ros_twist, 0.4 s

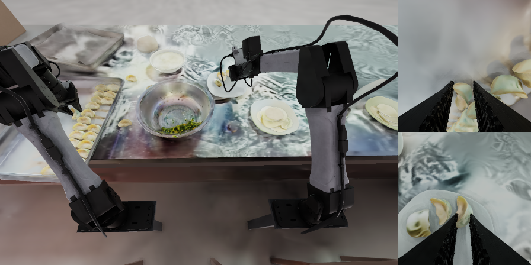R 603 -127 32, 67 22 -71, 32 -95 0, 22. L 392 550 15, 0 0 -100, 38 -92 0, 36. Camera -59 51 541, 54 -2 -84, -2 -100 1

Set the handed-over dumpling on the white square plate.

right_twist: {linear: {x: -0.001, y: 0.004, z: -0.001}, angular: {x: 0.00, y: 0.00, z: 0.00}}
right_gripper: {position: 0.043}
left_twist: {linear: {x: 0.003, y: -0.002, z: -0.003}, angular: {x: -0.02, y: 0.00, z: 0.00}}
left_gripper: {position: 0.032}
